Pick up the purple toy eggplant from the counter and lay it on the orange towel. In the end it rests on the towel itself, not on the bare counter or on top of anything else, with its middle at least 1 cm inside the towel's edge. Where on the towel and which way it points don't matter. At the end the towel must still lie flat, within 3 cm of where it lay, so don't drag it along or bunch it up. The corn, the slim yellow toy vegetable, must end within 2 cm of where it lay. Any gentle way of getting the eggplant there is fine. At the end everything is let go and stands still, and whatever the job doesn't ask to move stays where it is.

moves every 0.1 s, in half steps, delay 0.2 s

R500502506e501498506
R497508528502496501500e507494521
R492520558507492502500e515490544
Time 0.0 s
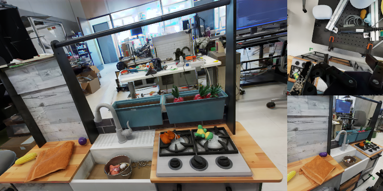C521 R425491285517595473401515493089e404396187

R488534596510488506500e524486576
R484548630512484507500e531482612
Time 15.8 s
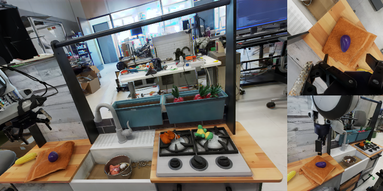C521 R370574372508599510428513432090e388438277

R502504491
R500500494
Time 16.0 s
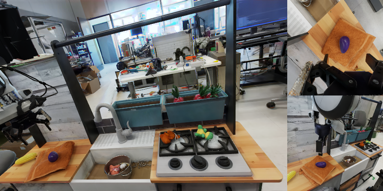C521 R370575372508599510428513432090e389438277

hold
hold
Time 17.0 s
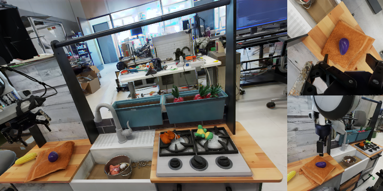C521 R371575370509599509428513432090e388437276

hold
hold
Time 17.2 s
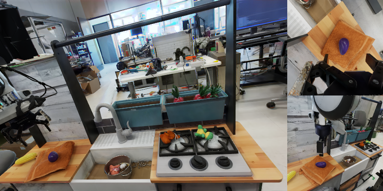C521 R370575370509599509428513432090e388437276

hold
hold
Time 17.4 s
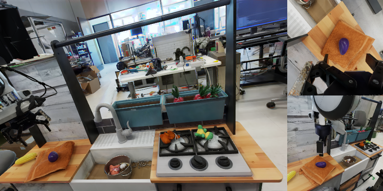C521 R370575370509599509428513432090e388437276

hold
hold
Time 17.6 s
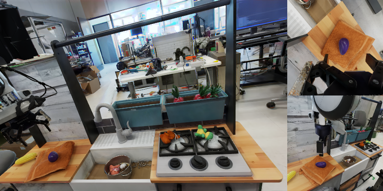C521 R370575370509599509428513432090e388437276

hold
hold
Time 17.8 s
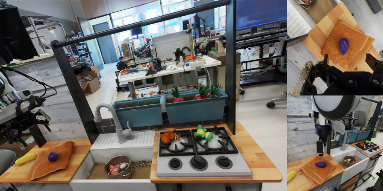C521 R370575370509599509428513432090e388437276

hold
hold
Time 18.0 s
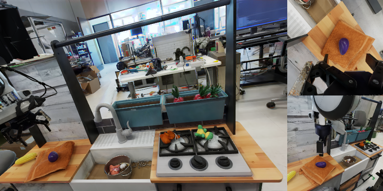C521 R370575370509599509428513432090e388437276

done
